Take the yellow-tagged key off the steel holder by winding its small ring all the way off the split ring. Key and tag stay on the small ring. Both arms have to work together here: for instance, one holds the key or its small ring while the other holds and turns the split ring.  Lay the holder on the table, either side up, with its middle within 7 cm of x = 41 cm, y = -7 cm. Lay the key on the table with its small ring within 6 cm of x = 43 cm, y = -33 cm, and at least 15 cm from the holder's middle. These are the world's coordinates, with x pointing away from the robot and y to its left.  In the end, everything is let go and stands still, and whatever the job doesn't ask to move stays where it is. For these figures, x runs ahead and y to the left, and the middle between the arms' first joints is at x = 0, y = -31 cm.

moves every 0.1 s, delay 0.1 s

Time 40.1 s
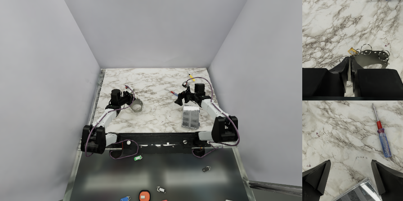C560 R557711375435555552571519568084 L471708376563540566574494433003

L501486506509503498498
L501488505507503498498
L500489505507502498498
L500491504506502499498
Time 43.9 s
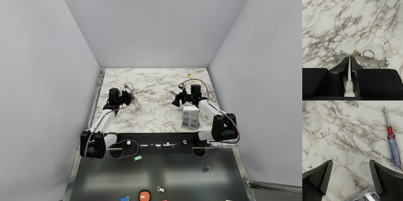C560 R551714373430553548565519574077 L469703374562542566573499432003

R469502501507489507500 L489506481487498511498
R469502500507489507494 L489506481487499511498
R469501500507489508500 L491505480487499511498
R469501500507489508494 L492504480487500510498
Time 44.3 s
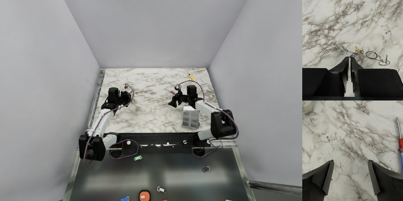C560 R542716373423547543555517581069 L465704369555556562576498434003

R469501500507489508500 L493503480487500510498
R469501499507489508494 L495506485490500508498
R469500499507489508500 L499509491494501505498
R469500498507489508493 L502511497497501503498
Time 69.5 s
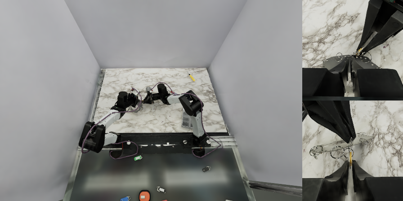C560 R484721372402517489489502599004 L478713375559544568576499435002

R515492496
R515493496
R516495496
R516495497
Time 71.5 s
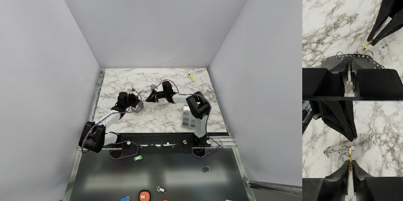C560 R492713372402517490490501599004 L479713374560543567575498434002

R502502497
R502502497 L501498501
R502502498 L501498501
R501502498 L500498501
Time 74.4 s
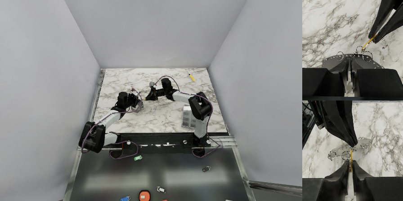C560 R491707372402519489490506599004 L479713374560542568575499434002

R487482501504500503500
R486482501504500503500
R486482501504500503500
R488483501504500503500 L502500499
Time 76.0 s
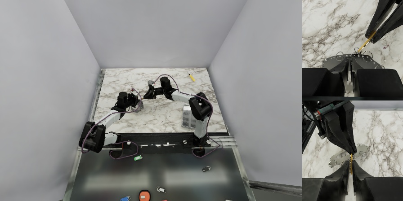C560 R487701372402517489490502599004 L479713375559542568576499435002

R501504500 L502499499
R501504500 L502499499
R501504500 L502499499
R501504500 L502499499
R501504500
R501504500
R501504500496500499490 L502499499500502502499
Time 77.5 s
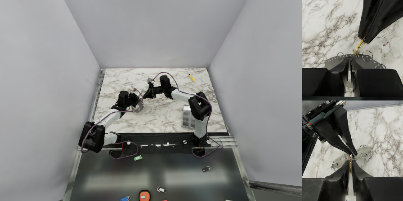C560 R487700372402517489491516598003 L480712374561546565571506429002

R503509502482500497497 L499502498503502509499
R502510502482500497497 L499501498503502509499
R502509501482500497497 L499501498503502509499
R502509502482500496497 L499501497503502509499
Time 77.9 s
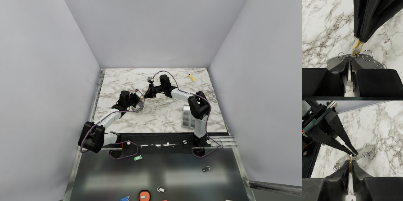C560 R487700373402517488493528596003 L481712374560548564567513427002

R502509502482499496497 L500501497503502509499
R502510501482499496497 L499500497503503509499
R503510501481499496497 L500500497504503510499
R504511501480500496497 L500501496504504510499
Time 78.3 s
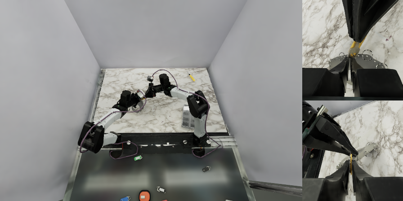C560 R487700374402517487494539592003 L481712373558551563564519426002

R504511501480500496497 L500500496504504510499
R503511501480500496497 L500500496504504510499
R503510502480500496497 L500499496504504510499
R503510502479500495497 L501499496505504510499
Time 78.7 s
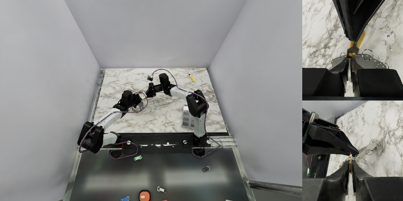C560 R487701374403518485496552585003 L482712373557554562559527424002

R504511501479500495497 L501499496505504510499
R504511501479500495497 L501499496505504510499
R504511501480500495497 L501499496504504510499
R504511501480500495497 L502499496504504509499
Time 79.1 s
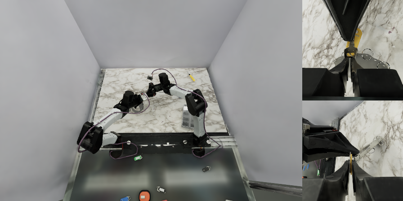C560 R487702375403518483499564577003 L482712372555556562553535423002

R504511502480500495497 L502499496505504509499
R504511501479500495497 L502499495505505509499
R504512501479500495497 L502499495505505509499
R504511501480500495497 L503499495505505509499
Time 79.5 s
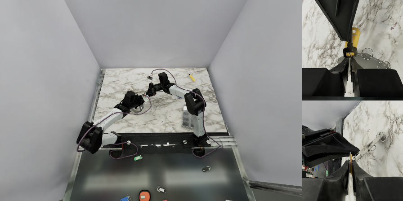C560 R488702375404519481501574567003 L482712372552558563547542422002

R505511500480500495497 L504499495505505509499
R505511500481500495497 L504498495506506510499
R505511500481500495497 L504498494506506510499
R504511500481500495497 L504498494506506509499
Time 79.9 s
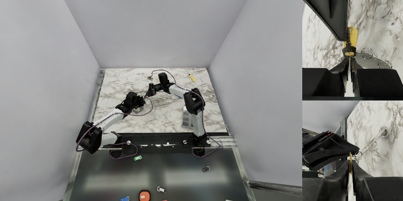C560 R488703375404519479504583556003 L483712371549559563539550423002

R504511500481500495497 L504498495506506509499
R504511500481500495497 L504498495506506509499
R505512500481500495497 L505498494506506509499
R505512500481500495497 L506498494506506509499
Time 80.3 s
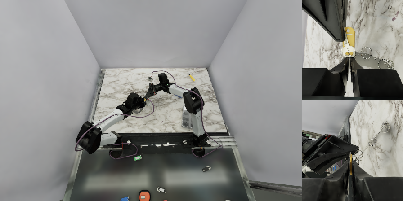C560 R489704375404519477507589545003 L483712370547561564531557424002

R505511500481500495497 L505498494507506509499
R505511500481501495498 L505498494507506508499
R505512500481501494498 L504498495507506508499
R504512500484500495498 L503499495505505506499
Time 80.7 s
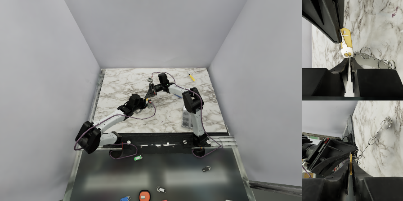C560 R489705375405519476509593536003 L484712370545561565522563425002

R503512499488500496498 L502501495503503504499
R502512499491500497498 L502502495502502502499
R503512499492500497498 L502502495
R503512499493500497498 L502502495
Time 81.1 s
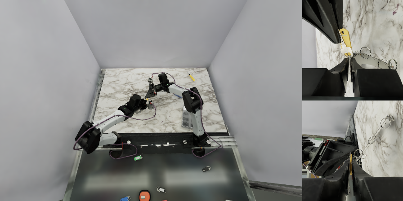C560 R490705375405519475511595529003 L485711369544561566517567427002

R503512499493500497498 L502502495
R502512499494500497498 L502503496
R502511500495500498498 L501502497
R501508501497501498498
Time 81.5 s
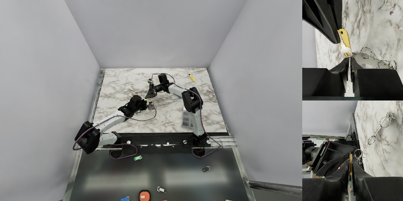C560 R490706374405518474512596525003 L485712368544561566515567427002

R501504502 L500497502
R501501502 L501496502
R501500502 L501496503
R501500502 L501496503
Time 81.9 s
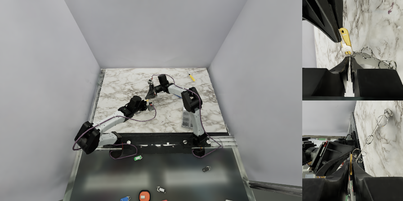C560 R490707374406519473513597521003 L485713368544562565515566427002

R501500502 L501497502
R500500502 L501498502
L500498501
hold
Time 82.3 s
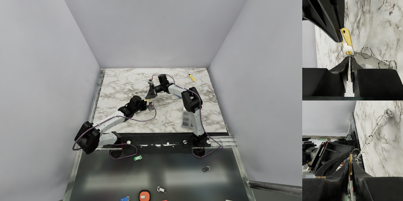C560 R490707374406519473513597521003 L485712368544561566515567427002

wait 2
R499500502 L500500500501501501499
R499500502501499500498 L500500500502502503499
R499500502 L501500499503503505499
R499500503500499500498 L501500498504504506499
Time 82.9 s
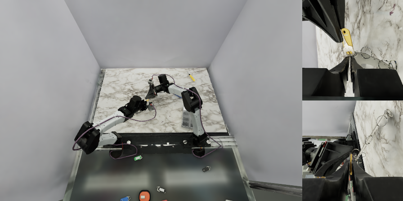C560 R490707375406519473513597521003 L485712368545561566514568428002

R500503502 L502501497504505506499
R501505501498498499498 L501501498504504507499
R501505500 L500501499504504506499
R500503501 L500501499503503505499
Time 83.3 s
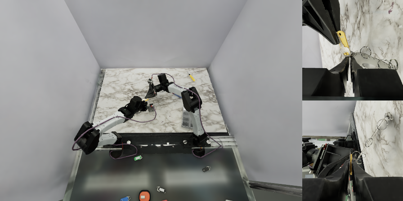C560 R490707376406520473514597522003 L486711368545560566508571430002

R500503499 L500502498502503504499
R500503499499497501498 L500502498502503504499
R500503499499497501498 L501502497502503504499
R500503500500497501498 L501502497502503503499
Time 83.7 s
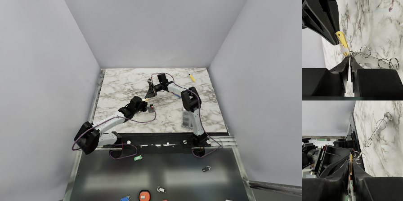C560 R490707376406520472515597521003 L486711368545560566504572431002

R500504499 L501502497502503503499
R499504499 L502502496501503503499
R499504500 L502502496501503503499
R499504500 L502502497
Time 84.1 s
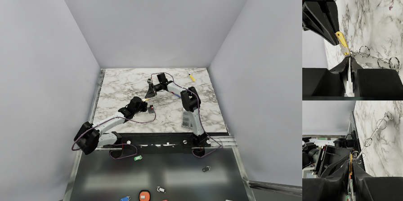C560 R490707376407520471514597521003 L486711368545560567501574433002

R499504500 L501502497
R499504500 L501503497
R500504500 L501503497
R500504500 L501502497
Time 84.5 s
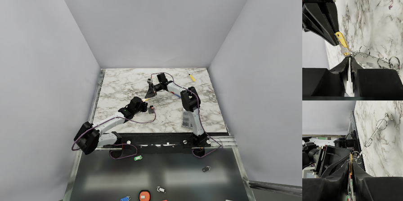C560 R490707376407519470514597520003 L486711368545560566499575433002

R499503500 L501501498
R499502501
R499501501
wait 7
R500501501
hold
hold
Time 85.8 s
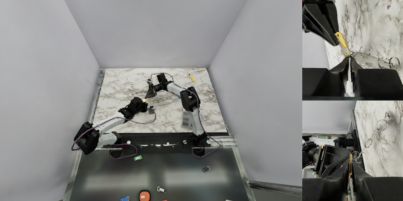C560 R490707376407519469512597521003 L486712367545560566498575433002

hold
R501501500
R502501499
R502501499
R503501499
R503501499
R503501499
R503501499
R503501499
R503501499
R502500499
R502499500
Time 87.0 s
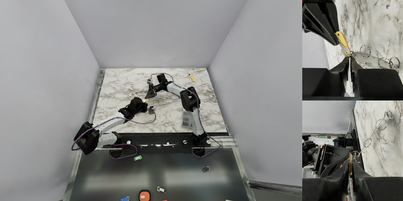C560 R490708375407519469512597521003 L486712367544561566498574433002

R501498500 L500498501
R501497501 L500498502
R501497501 L500498502
R501497501 L500498502
R501497501 L500498502
R501497501 L500498502
R501497501 L500498502
R501497501 L500498501
R501497501 L500498501
R501497501 L500498501
R501498500
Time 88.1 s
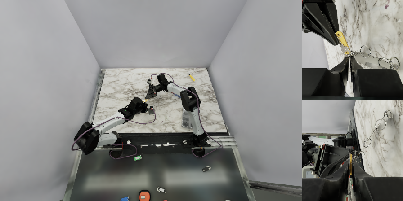C560 R490708375407519469513597521003 L486712367545561566498574433002

hold
hold
hold
hold
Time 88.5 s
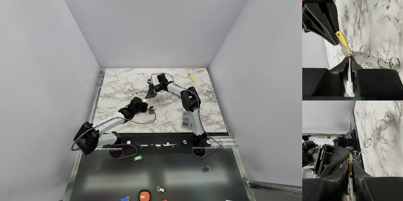C560 R490708375407519469513597521003 L486712367545560566498574433002

hold
R500500500
hold
R500500501
hold
R500500502
R500499503
R500499503
R500499503
R499499503
R499499503
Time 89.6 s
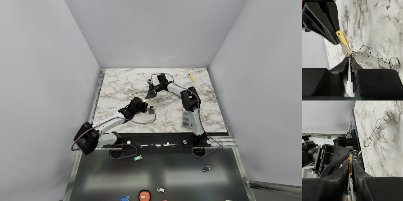C560 R490708375407519469513597521003 L486712367545560566498574433002

R499499503
R499500503
R499501502 L500502500
R499503501 L500503499
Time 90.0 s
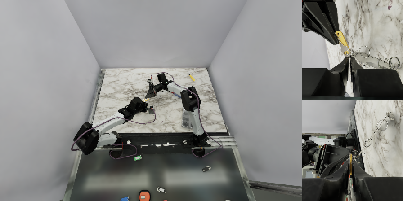C560 R490707376407519469513597522003 L486711367545559567499575434002

R500504501 L500503499
R500504501 L500503499
R500504501 L500503499
R500504501 L500503499
R500503501 L500503499
R500502501 L500503499
L500503499
